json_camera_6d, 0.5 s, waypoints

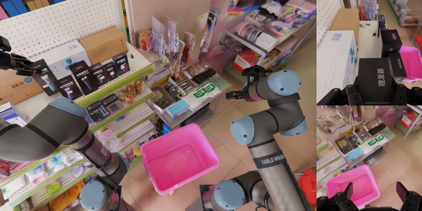R 369 -37 826, -1 10 99, 100 -1 1, 88. L -576 -177 852, 56 7 83, 60 65 -46, 63. Camera 788, -1 -57 -82
{"right": {"position": [0.369, -0.037, 0.826], "rotation": [-0.014, -0.995, 0.101, 1.000, -0.013, 0.010], "gripper": 0.088}, "left": {"position": [-0.576, -0.177, 0.852], "rotation": [0.573, -0.754, -0.322, 0.599, 0.653, -0.463], "gripper": 0.063}}

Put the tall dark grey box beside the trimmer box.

{"right": {"position": [0.370, -0.037, 0.825], "rotation": [-0.014, -0.995, 0.101, 1.000, -0.013, 0.009], "gripper": 0.088}, "left": {"position": [-0.595, -0.142, 0.838], "rotation": [0.561, -0.754, -0.342, 0.599, 0.655, -0.462], "gripper": 0.022}}
